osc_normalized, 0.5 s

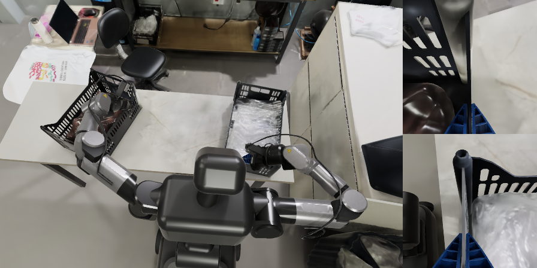R 268 -170 149, 10 69 -72, 99 -15 -1, 4. L 557 451 144, 61 -22 -76, -31 -95 2, 4. Camera -163 19 1234, 46 2 -89, 8 -100 2

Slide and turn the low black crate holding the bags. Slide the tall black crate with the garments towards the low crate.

[0.209, 0.137, 0.002, 0.003, -0.001, -0.172, 1.00, 0.008, -0.233, 0.001, 0.004, 0.003, -0.077, 1.00]
